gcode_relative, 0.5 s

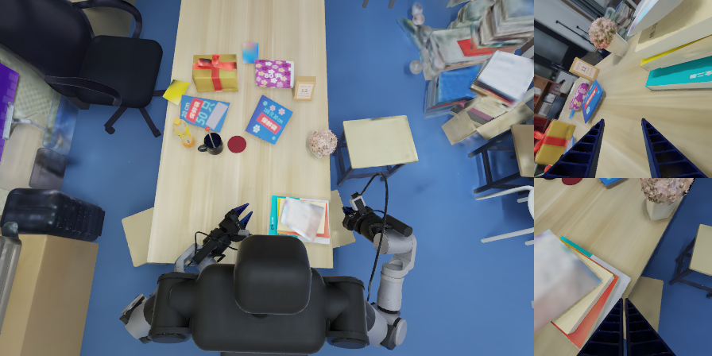R 328 -315 175, 58 40 -71, 52 -85 -6, 5. L 329 62 107, 73 -63 -27, -55 -30 -78, 46. Camera 68 -12 1370, 30 0 -95, 2 -100 0

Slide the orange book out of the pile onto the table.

T1 G91 G1 X-14.2 Y-2.7 Z-30.7 A-0.4 B2.3 C5.6 S0.0
T2 G91 G1 X-10.7 Y-32.1 Z-14.6 A10.2 B-9.5 C-13.2 S41.1
